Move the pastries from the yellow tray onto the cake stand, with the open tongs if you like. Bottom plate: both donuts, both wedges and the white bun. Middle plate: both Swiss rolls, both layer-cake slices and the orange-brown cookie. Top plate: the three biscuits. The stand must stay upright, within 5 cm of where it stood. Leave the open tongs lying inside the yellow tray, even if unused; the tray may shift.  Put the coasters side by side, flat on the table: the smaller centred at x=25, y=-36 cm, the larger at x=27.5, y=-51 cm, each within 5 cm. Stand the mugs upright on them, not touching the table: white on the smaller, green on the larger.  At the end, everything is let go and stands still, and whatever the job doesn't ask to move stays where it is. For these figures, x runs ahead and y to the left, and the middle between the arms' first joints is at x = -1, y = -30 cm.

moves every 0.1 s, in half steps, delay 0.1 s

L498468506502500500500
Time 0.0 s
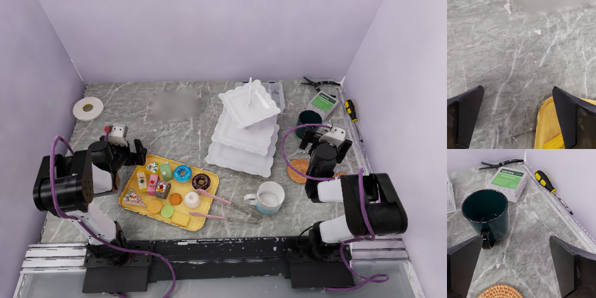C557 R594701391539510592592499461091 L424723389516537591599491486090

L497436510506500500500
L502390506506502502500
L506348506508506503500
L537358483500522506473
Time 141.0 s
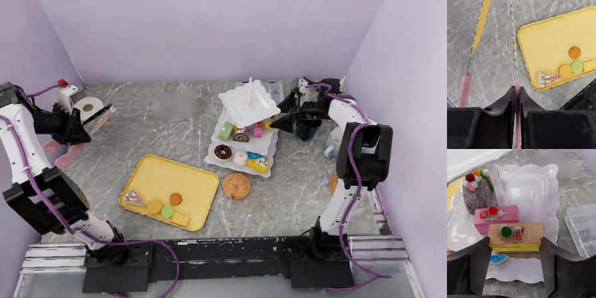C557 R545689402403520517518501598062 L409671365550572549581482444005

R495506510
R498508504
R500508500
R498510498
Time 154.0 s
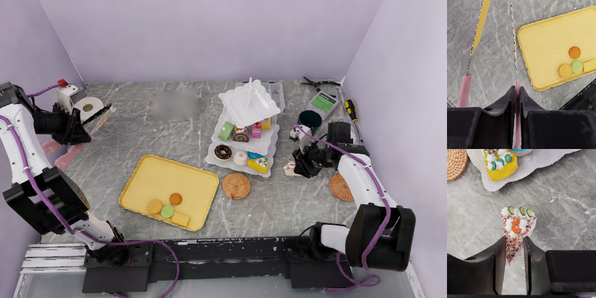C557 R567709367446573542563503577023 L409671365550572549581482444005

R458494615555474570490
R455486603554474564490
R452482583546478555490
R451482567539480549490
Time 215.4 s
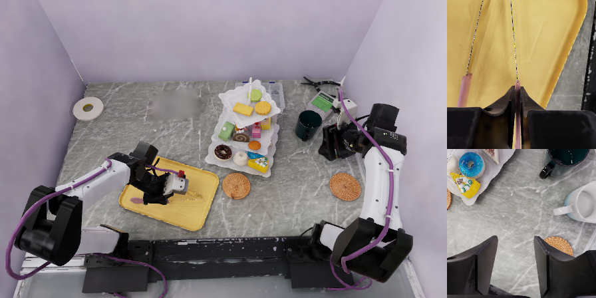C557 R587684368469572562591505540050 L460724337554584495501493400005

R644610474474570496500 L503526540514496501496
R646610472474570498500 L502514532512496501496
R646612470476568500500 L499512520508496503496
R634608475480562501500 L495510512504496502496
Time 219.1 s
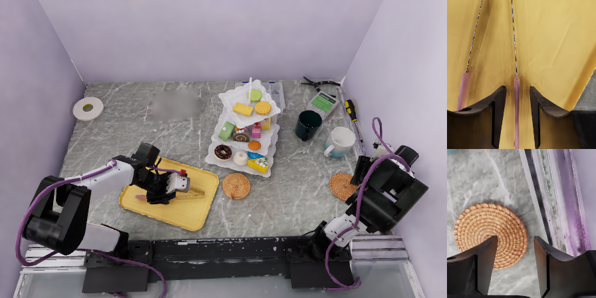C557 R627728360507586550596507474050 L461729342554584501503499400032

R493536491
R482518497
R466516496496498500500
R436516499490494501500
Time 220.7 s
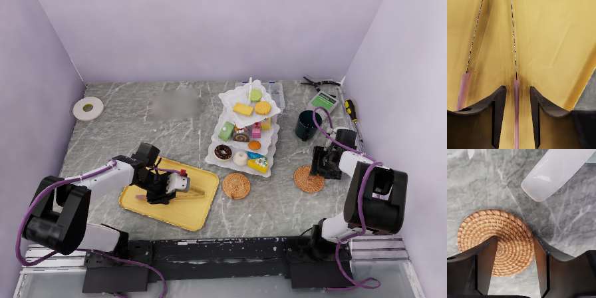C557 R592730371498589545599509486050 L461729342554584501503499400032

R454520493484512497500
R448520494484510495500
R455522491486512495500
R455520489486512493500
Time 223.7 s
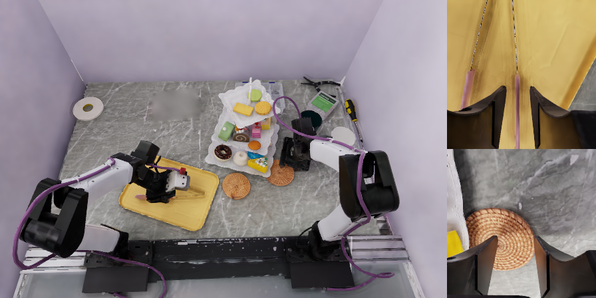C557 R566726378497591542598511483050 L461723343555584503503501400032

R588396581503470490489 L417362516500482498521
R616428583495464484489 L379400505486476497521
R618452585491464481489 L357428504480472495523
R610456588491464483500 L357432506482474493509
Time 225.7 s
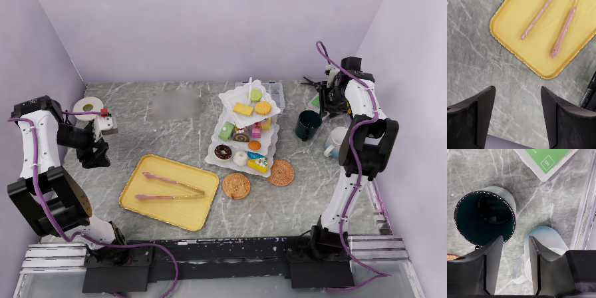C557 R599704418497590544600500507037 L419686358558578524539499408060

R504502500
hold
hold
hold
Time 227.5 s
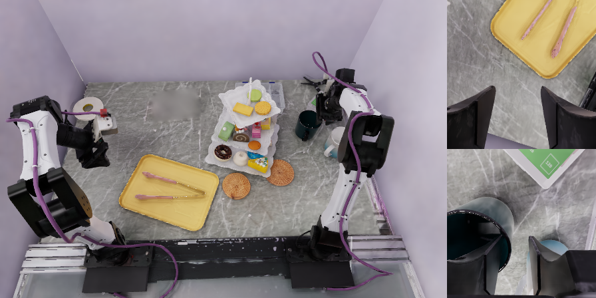C557 R600717419499590544600501500037 L419686358557578524539500408060

R494498502
R496496500
R498496500
R502494500
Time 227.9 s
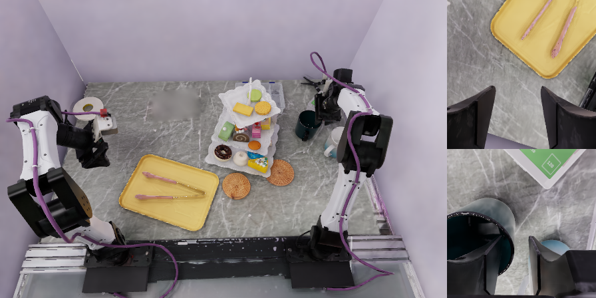C557 R599717420501590544600500499037 L419686358557578524539500408060

R502494500
R502494500
R502494502
R502494502
R502494500
R502494500
R502494500
R500494500
R500494500
R502494500
R502494500
R500494500
R500496502
R500496502
R500496500500500500463
R500496500500500500463
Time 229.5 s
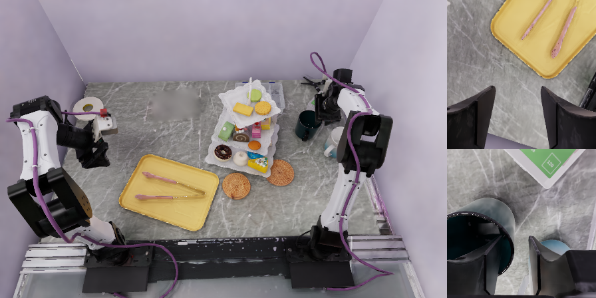C557 R599717419501590544600500499031 L419686358557578524539500408060

R500496500500500500476
R502496502500500500495
R500496502500500500494
R500496502500500500494
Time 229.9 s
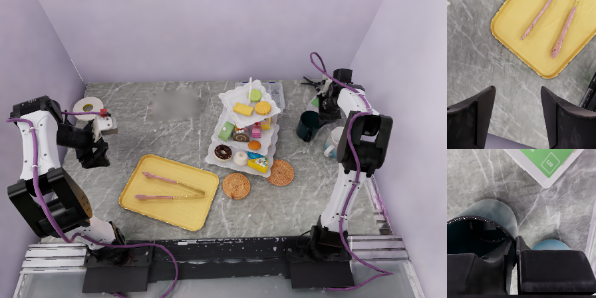C557 R599717419501590544600499499006 L419686358557578524539500408060

R501456508506500500494
R503418514512500499494
R493404487508498499494
R485396463506496498494
R463416425506492500494
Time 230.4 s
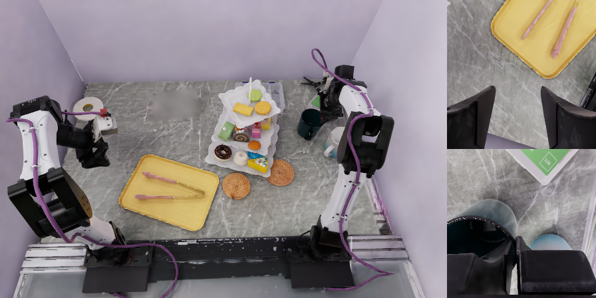C557 R599711418501590543600499499006 L419686358557578524539500408060

R445446400506486500494
R431484377502484500494
R423504376500480500494
R424506388504482500494
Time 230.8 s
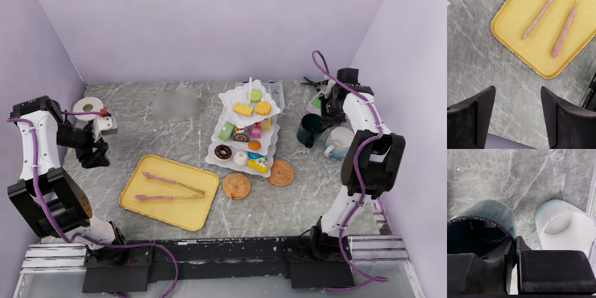C557 R593702401500590544600499502006 L419686358557578524539500408060

R429502395506484500494
R431502397508486501494
R433506395506486500494
R439528427504492502494
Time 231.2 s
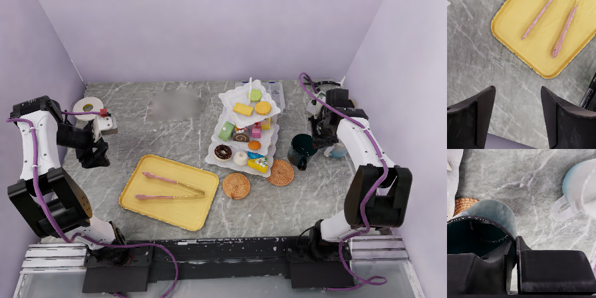C557 R582702380496590544599498512006 L419686358557578524539500408060

R447550460504496502494
R460570493498502504494
R471580512496504502494
R478562523
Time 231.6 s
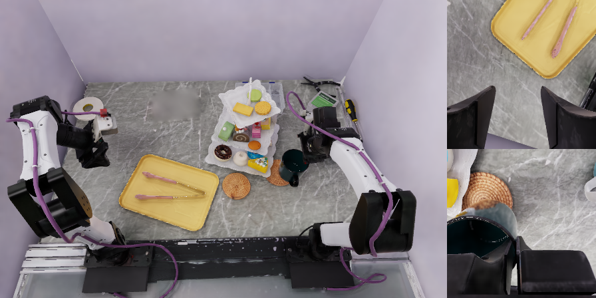C557 R574707370493590543598499518006 L419686358557578524539500408060

R482552529504504502494
R486534525506504502494
R488524521504504502494
R491518517
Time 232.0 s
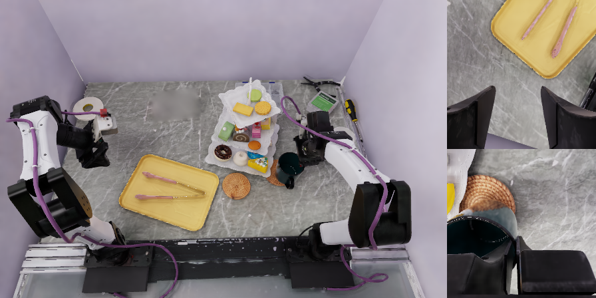C557 R573713371493590543599499517006 L419686358557578524539500408060

R491518513
R491518511
R491518511
R493516510500502502530
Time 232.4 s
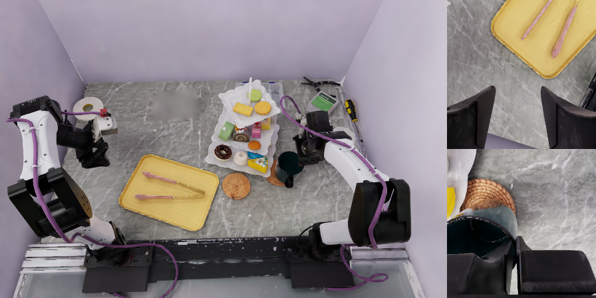C557 R572713373493590543599499516006 L419686358557578524539500408060

R496510506500500500530
R500506500500500500527
R501508492
R503510488
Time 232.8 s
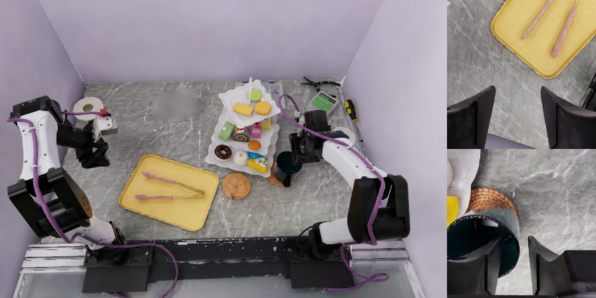C557 R571714375493589546599500515036 L419686358557578524539500408060

R503510486
R503508488
R503506490
R503504492
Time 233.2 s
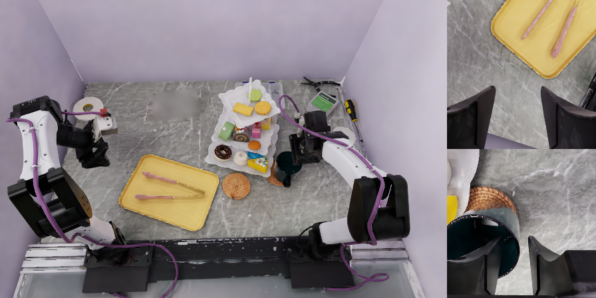C557 R571715375493589545599500515036 L419686358557578524539500408060

R503504492
R501502492
R500500496
hold
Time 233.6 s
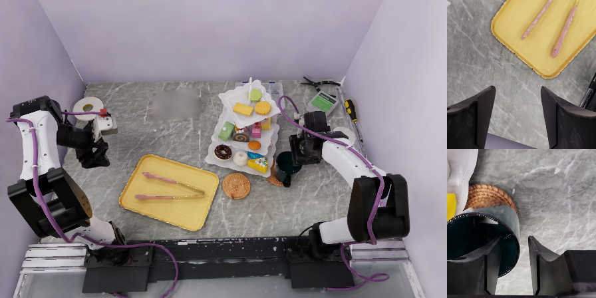C557 R571715374493590544599500515036 L419686358557578524539500408060

hold
hold
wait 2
R499456508508500501500
R499414514512500501500
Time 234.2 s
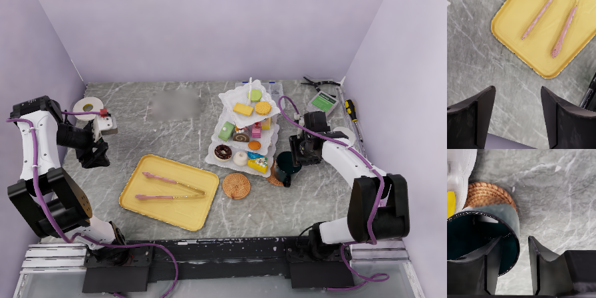C557 R571715373493590543599500515036 L419686358557578524539500408060

R511368515514502501500
R521332518516502501500
R566368527508512501500
R610422530494522500500
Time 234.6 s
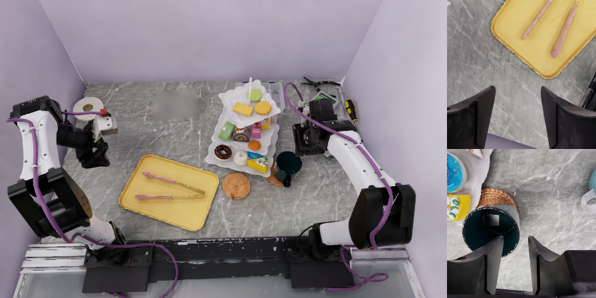C557 R572698377493587549599499515036 L419686358557578524539500408060

R634478556490534499500
R631504580490536501500
R611506596498540502500
R601498605504546502500
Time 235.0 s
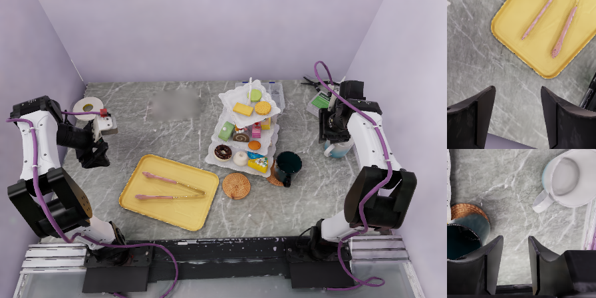C557 R592695385503590544600499496036 L419686358557578524539500408060

R580504592508544501500
R565514577510542501500
R541530545508530499500
R526534532508520499500
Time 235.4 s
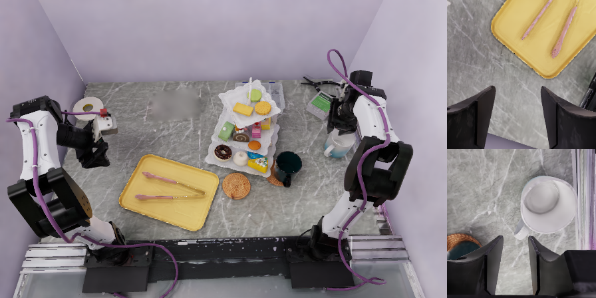C557 R602700396508591540598500480036 L419686358557578524539500408060

R520518526510514497500
R519510517508512499500
R519504513506510498500
R517500511506508498500
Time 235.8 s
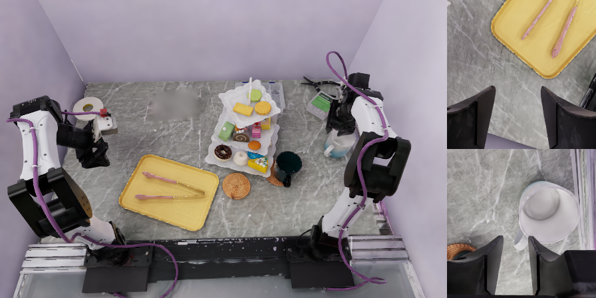C557 R603703398510591541597500476036 L419686358557578524539500408060

R515498511506508498500
R515500511506508498500
R513500509504508498500
R512500505502506498500
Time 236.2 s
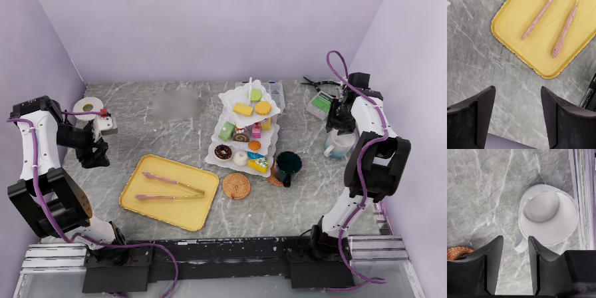C557 R603703400511590542597500475036 L419686358557578524539500408060

R506502500
hold
hold
hold
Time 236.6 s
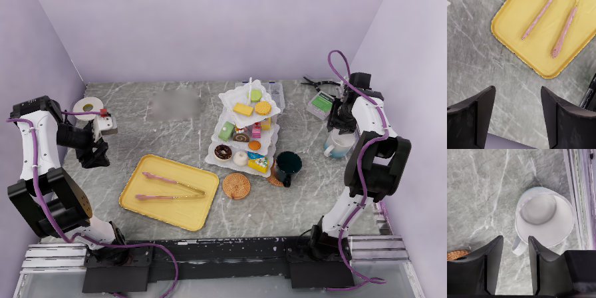C557 R605703400513590543596500472036 L419686358557578524539500408060

hold
R498522506
R495542512
R497558516
R501562518
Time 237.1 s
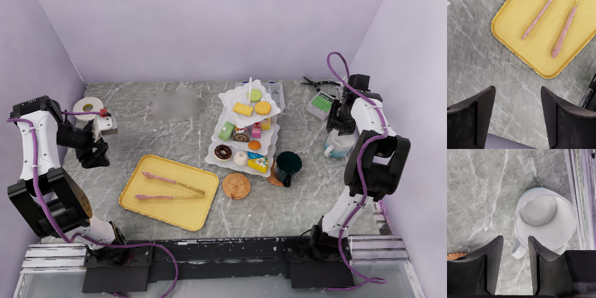C557 R605707400513590542596500472036 L419686358557578524539500408060

R503546520
R502532522506498498500
R503514520508498499500
R501504516506498498500
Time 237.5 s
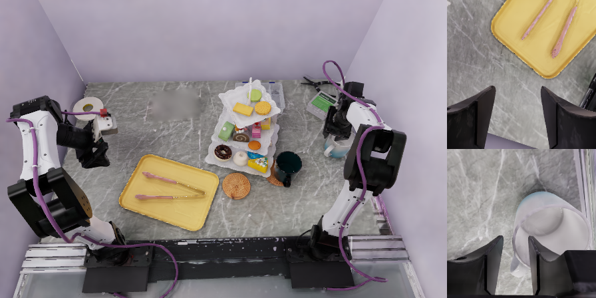C557 R605715401512591540596500472036 L419686358557578524539500408060

R499498510
R499498508
R500498506
R498498504
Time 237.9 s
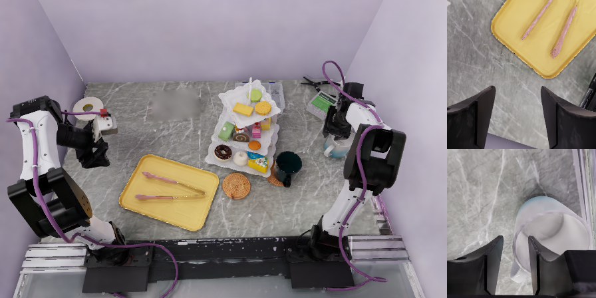C557 R605715403513590542596500472036 L419686358557578524539500408060

R498498504
R498498504
R498498504
R498498504
R498496504
R498496504
R498496504
R498496504
R498496504
R500496504
R500496504
R500496504
R500496504
R500496502
R498498502
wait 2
R498500500500500502464
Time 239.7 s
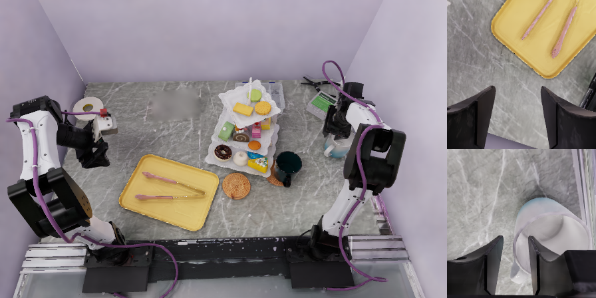C557 R606715403513590542596499472036 L419686358557578524539500408060

R498500500500500502464
R500500500500500500476
R500500498500500500495
R500500498500500500495
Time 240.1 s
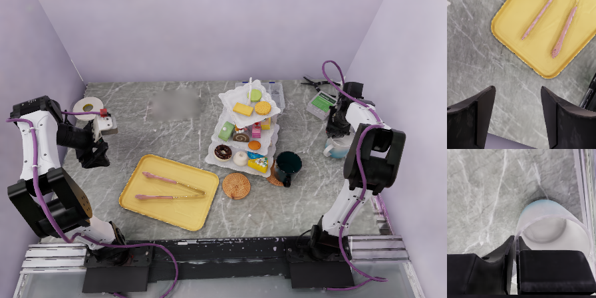C557 R605715403512590543596500472006 L419686358557578524539500408060

R500500498500500500495
R504460506504500498495
R505422512510500497495
R486390497510492499495
R469366484512486499495
R440366442506474498495
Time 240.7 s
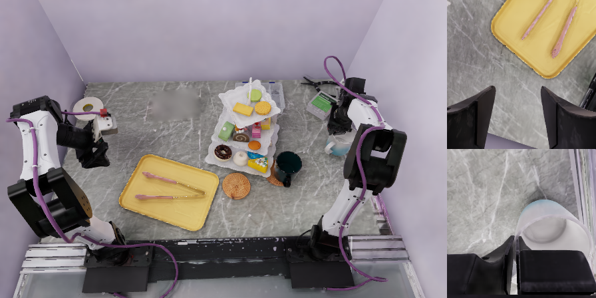C557 R605710404512590543596500473006 L419686359557578524539500408060

R416370410500466500495
R405372401502460498495
R403376401502458498495
R403388399502456498495
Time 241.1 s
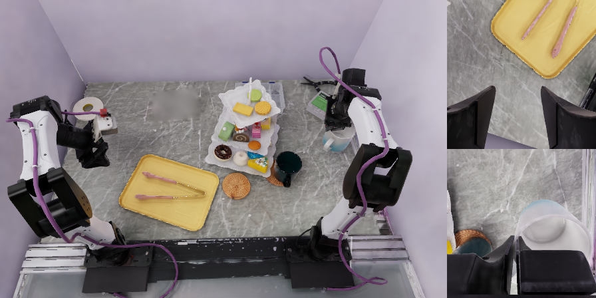C557 R593692394505589546599500489006 L419686359557578524539500408060

R403398395500456498495
R401406393502452500495
R398412390502450500495
R394422388502446500495
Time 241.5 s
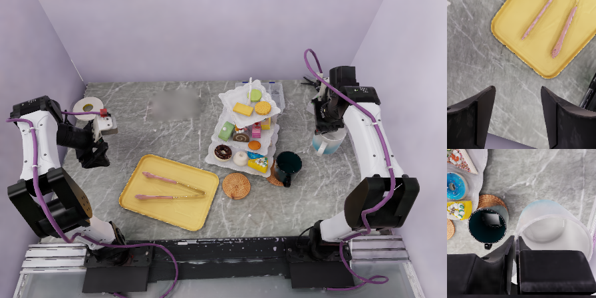C557 R577679381495589546599500512006 L419686359557578524539500408060

R392430390502442500495
R390442390502440500495
R389450392502438502495
R387462396504436502495
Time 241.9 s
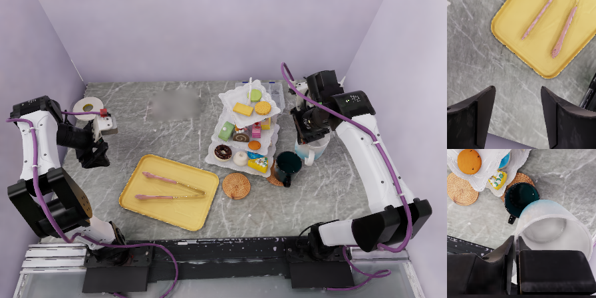C557 R558670365481589542591500542006 L419686359557578524539500408060

R385468400504436502495
R382500407500432500495
R380530415496432498495
R385560432498436498495
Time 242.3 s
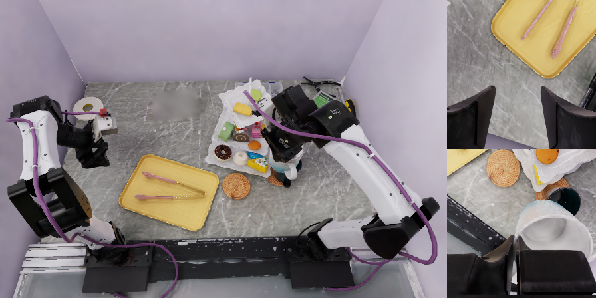C557 R538668349467589531568500573006 L419686359557578524539500408060

R387586448498438498495
R397610477502448500495
R402616499506456506495
R412622522507466511495
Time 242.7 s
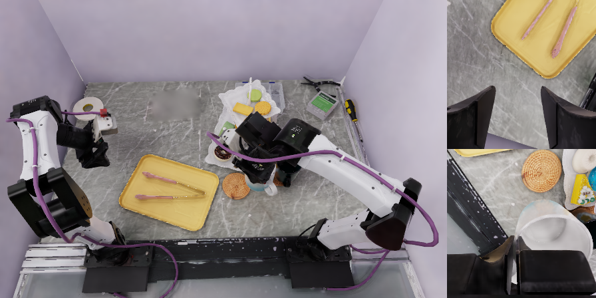C557 R524682338464592515542502591006 L419686359557578524539500408060

R419624534509472513495
R435612543509480515495
R450598549509486515495
R465570546509492517495
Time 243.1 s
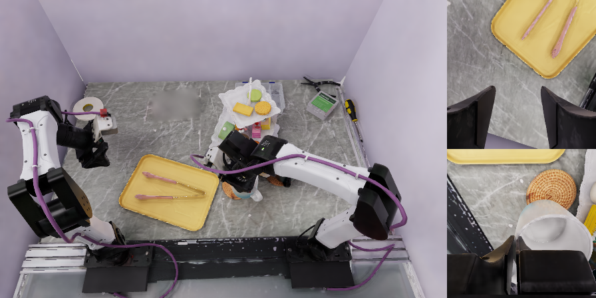C557 R516703340464593510530502595006 L419686359557578524539500408060

R477552544509496515495
R485536537509498513495
R490530529507498511495
R493520520505498508495
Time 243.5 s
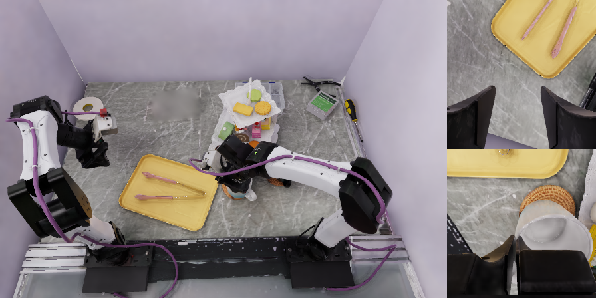C557 R513712345461591511528500596006 L419686359557578524539500408060

R495512514503500508495
R497504510502500506495
R497502510502500506495
R499502508
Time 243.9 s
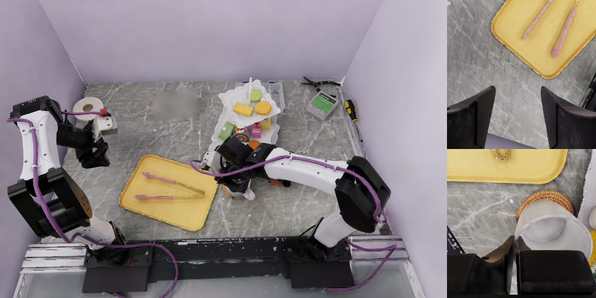C557 R512714346460591512527500596006 L419686359557578524539500408060

R499502508
R500502506502502504531
R500502502500500502531
R500502498500500502527
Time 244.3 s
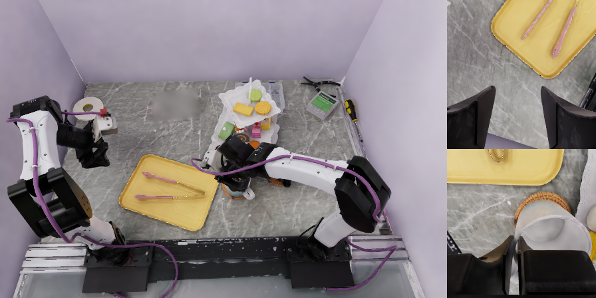C557 R512714347458590513527499596021 L419686359557578524539500408060

R506504494
R509506491
R509502491
R507500492
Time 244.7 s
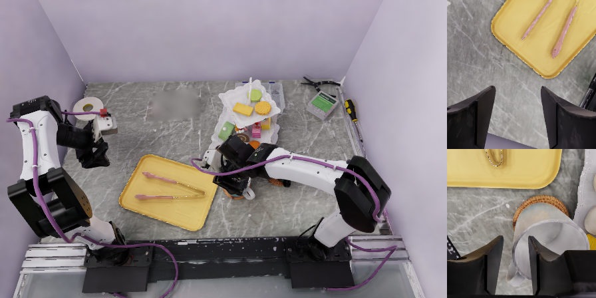C557 R511714347457589513527499596036 L419686359557578524539500408060

R506500494
R506500494
R506500494
R506502496
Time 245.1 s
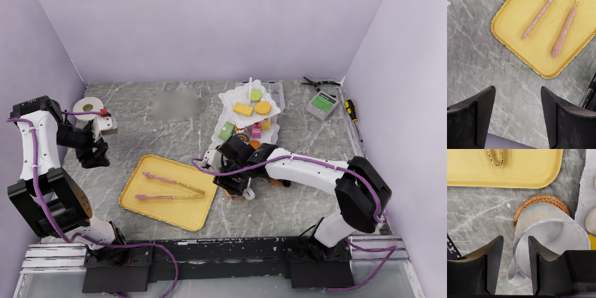C557 R512714347457589513527499596036 L419686359557578524539500408060

R504502498
hold
hold
hold
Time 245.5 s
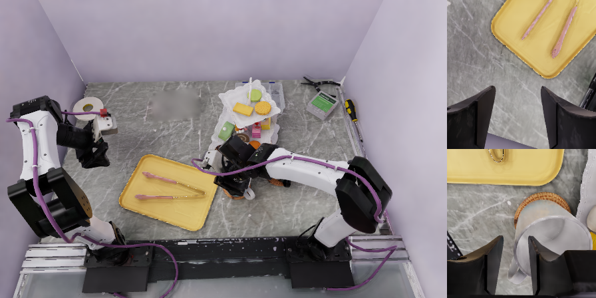C557 R512714347458590512527500596036 L419686359557578524539500408060

hold
R494452504504500504500
R489402507507500509500
R494350494507504511513
R495314484507506513513
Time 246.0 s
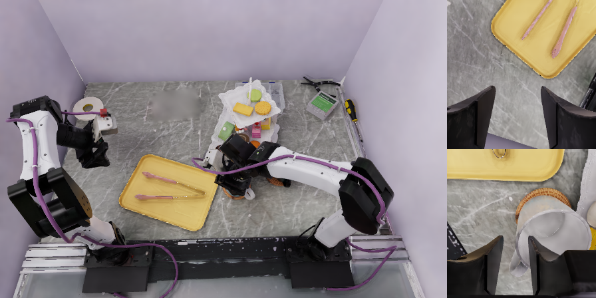C557 R513709346457590512527500596037 L419686359557578524539500408060

R531340456507522517531
R567384433503534518522
R586438440501542516516
R585464466503548516500
